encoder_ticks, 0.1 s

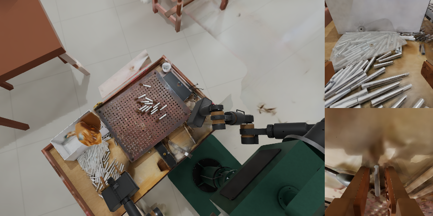R joints 130 -120 47 88 3 -123 31, 393 -64 14, 23 10 -97, -39 92 0, 12. L joints -67 -87 119 -152 33 64 -16, 436 428 76, 93 1 -36, 0 -100 -3, 72. Camera 316 202 1016, 20 -17 -96, -65 -76 0
3527,677,2578,3049,2081,646,2398,12,1286,1053,3402,321,2424,2772,1863,72

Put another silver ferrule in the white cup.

3527,677,2578,3049,2081,646,2398,0,1281,1053,3406,319,2426,2779,1864,72
